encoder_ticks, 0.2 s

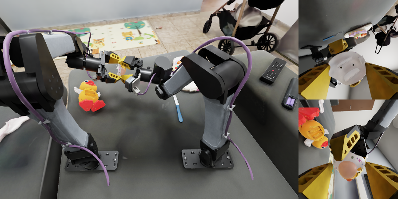R joints 33 114 48 75 -46 -79, 329 123 187, 18 98 10, 5 -12 99, 70. L joints 10 101 75 -66 67 -66, 333 132 188, 15 -91 -39, 94 0 35, 68. Camera -102 14 570, 58 -2 -81, -2 -100 1
2420,3349,2593,2901,1522,1145,70,2158,3193,2899,1301,2813,1294,68

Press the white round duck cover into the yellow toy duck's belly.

2420,3349,2593,2900,1523,1145,59,2154,3192,2900,1299,2814,1295,62
